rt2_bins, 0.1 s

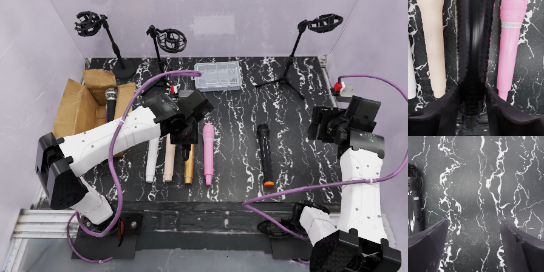R 262 -368 176, 73 -6 -69, -8 -100 -1, 61. L 237 57 157, 47 -1 -88, 2 -100 2, 32. Camera -131 -17 834, 49 2 -87, 1 -100 -2

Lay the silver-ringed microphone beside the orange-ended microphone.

0 128 128 128 128 128 128 73 126 120 125 127 128 127 255
